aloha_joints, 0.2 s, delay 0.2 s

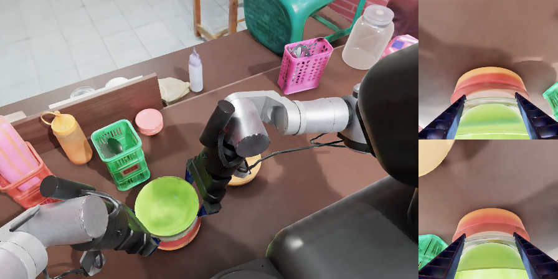R joints -69 -19 58 -88 -64 73 78, 336 135 55, 2 35 -94, -100 6 0, 78. L joints 107 126 86 -114 111 35 -39, 320 260 55, 11 -35 -93, 95 31 0, 78. Camera 25 242 783, 52 -26 -81, -44 -90 0
[1.869, 2.192, 1.497, -1.982, 1.942, 0.610, -0.677, 0.76, -1.210, -0.336, 1.013, -1.537, -1.115, 1.280, 1.369, 0.76]

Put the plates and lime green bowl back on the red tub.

[1.894, 2.162, 1.497, -1.978, 1.993, 0.604, -0.596, 0.93, -1.197, -0.392, 1.030, -1.593, -1.145, 1.243, 1.363, 0.93]
